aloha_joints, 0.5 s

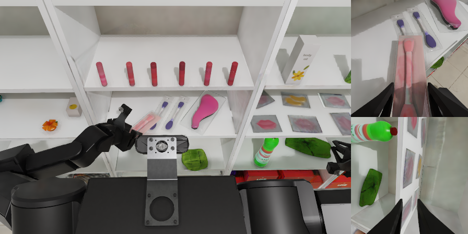R joints -18 109 82 -101 -5 -43 -19, 283 -556 60, 91 19 -38, 37 8 92, 21. L joints 43 -51 -66 137 53 36 -50, 356 110 47, 61 -51 -61, -64 -77 0, 49. Camera -144 -15 715, 65 -2 -76, -2 -100 1
[0.745, -0.895, -1.150, 2.397, 0.922, 0.632, -0.864, 0.49, -0.307, 1.910, 1.433, -1.758, -0.087, -0.742, -0.326, 0.21]

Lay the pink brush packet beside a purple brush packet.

[0.815, -0.630, -1.198, 2.106, 0.759, 0.901, -0.951, 0.38, -0.307, 1.910, 1.433, -1.758, -0.087, -0.742, -0.326, 0.22]
